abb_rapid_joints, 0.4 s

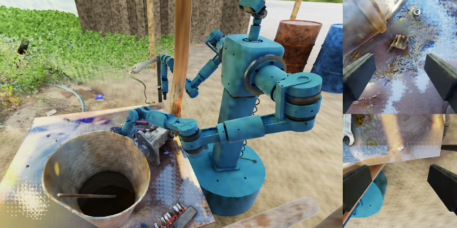R joints 129 -87 73 105 19 -139 -154, 384 -422 132, 1 -1 -100, 1 -100 1, 72. L joints 18 99 4 -38 -69 48 -16, 692 55 82, 41 -27 -87, -61 -79 -4, 64. Camera 476 858 835, -9 -82 -56, -99 11 0
T_ROB_R: MoveAbsJ [128.8,-87.1,72.8,104.8,18.9,-139.5,-154.3], vmax, fine, tool0;
T_ROB_R: g_MoveTo 72.0;
T_ROB_L: MoveAbsJ [17.7,98.7,4.0,-38.4,-69.2,48.2,-16.4], vmax, fine, tool0;
T_ROB_L: g_MoveTo 64.0;

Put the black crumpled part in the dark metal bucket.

T_ROB_L: MoveAbsJ [19.3,99.6,3.4,-34.8,-71.1,45.6,-14.2], vmax, fine, tool0;
T_ROB_L: g_MoveTo 64.2;
